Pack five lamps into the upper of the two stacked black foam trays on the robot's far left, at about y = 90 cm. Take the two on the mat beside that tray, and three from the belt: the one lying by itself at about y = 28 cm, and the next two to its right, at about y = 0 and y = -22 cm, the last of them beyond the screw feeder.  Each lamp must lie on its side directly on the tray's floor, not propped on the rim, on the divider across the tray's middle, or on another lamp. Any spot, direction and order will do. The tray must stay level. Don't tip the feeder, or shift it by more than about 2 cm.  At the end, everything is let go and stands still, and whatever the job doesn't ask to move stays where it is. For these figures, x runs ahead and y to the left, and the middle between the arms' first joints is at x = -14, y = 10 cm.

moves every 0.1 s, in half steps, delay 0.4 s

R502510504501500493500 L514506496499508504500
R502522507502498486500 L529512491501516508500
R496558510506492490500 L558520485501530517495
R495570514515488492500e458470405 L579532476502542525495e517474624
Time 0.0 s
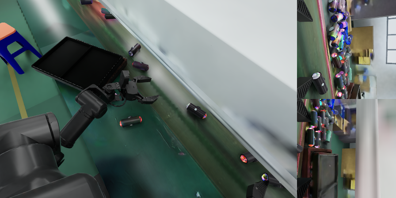C559 R594620246569525568570502428108e496650163 L513659362591527531533500405108e402650277

R502578510521484510493e488478431 L593530475506546527488e538464639
R506580508520480528493 L597536468505550528490
R526564512511484536489 L601538463505550531485
R540560521500484543492e592504514 L601536469508548533489
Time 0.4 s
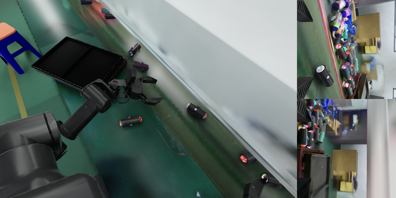C559 R594622249569512571572500431108e490648154 L521663359592536516517502401106e404648288

R552552532487482542490e638496522 L597532465511546533489
R563558534476482537493 L593526467512544535493
R565554544471482530491 L584522467514542536500
R567558548465482528494 L579518471516538533500
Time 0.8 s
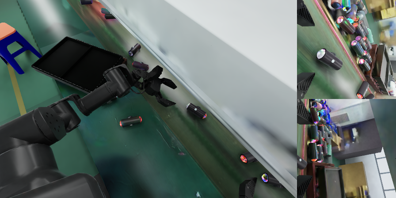C559 R595639253555518582578524442099e494646149 L541671352583555486480505402093e418639313

R561564558462488520493 L557512481513528525500
R561566564460494513500 L536508489510518516500
R540572567462502504500 L516506500505508507500
R531564564466510497500 L507500498
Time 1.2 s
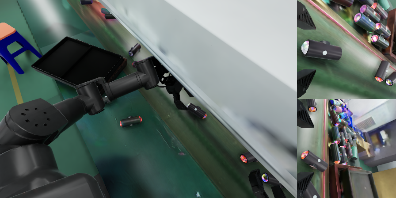C559 R607656261531551580577536447088e524642161 L560678344555577469447504416084e446626325

R509550553479510497500e511486563
R504530535490510496500e502494534
R505516512494508498500
R496506507
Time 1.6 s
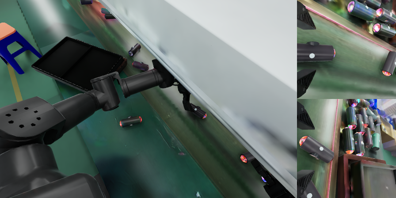C559 R617670271531570564574525438084e541634175 L564678342548582468440504420084e459620325

hold
hold
hold
R503508505497506500500 L500510494500502503500
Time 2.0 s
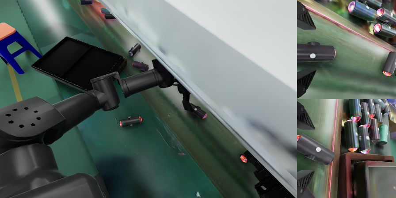C559 R618676277535574557571518432084e541633184 L564679343548582468440503420084e459620325

R505514510496514502500 L499520489
R507526519496520505500 L505532486500504503494
R514534523496524505500 L510540485500504503494
R512536523497516503500e505488525 L509532489500502503495
R508532521497508503500e518484507 L507520495
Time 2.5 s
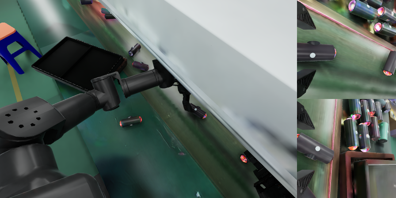C559 R619677277537575554568517429084e541633186 L564680342547582467439503421084e460620325

R513526506 L504510501
R509516505 L503504500
R505506504500500500460 L502500501500500500460
R502504501500500500460 L502500501500500500460
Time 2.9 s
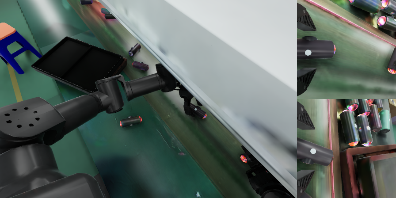C559 R621684282542578546557517420084e539632193 L566686339545583466437501422078e464620323

R502500501500500500460 L500502500500500500460
R500500500500500500460 L500502500500500500460
R498504499500500500461 L500502500500500500462
R498502499500500500461 L500500500500500500462
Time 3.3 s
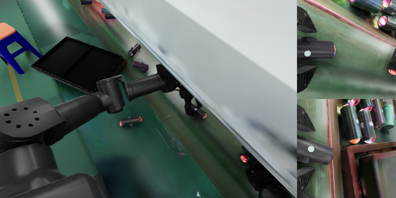C559 R622686282542578545557516419067e541631194 L566687339544583466438501422062e464619322

R498502499500500500461 L500500500500500500462
hold
hold
hold
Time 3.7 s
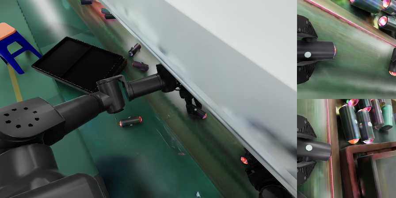C559 R623685283543578546557516419050e541631194 L566687339544583466438501422049e464619322

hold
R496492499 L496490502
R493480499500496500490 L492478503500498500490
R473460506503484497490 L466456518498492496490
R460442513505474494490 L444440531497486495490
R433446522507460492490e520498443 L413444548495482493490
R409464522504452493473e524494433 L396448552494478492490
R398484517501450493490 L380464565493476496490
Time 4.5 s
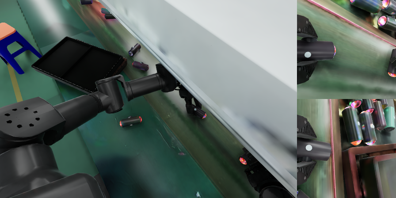C559 R620684282541579547559516421050e541631192 L565684339545583466439501421049e460620324

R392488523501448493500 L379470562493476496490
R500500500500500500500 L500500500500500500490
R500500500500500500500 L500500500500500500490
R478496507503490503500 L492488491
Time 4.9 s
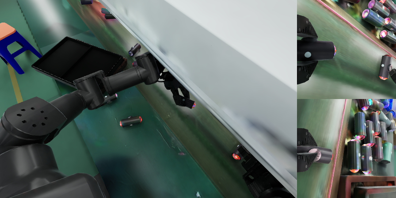C559 R605675287528575560580517442012e544631183 L546674349553579469451499413049e441624329

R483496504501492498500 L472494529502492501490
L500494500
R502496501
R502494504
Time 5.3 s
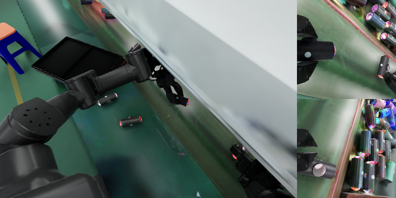C559 R597675289520574564587517453011e545630179 L539672352555578470455497411049e432625330

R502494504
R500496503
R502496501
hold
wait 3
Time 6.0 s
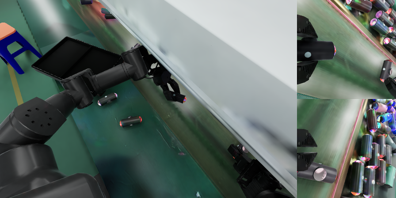C559 R595675289519574564588517455011e545630178 L537672354555578471457497410049e429624330

hold
R506500500497504497540 L482498508500496500490
R510500498494508498540 L467498516500492500490
R518498497493516499540 L430496535499484502490
R528498492490524496540 L404490543496480502490
R529500494489526498532 L384486560499474502490
R527500497489526498521e497494540 L377486562497474500490
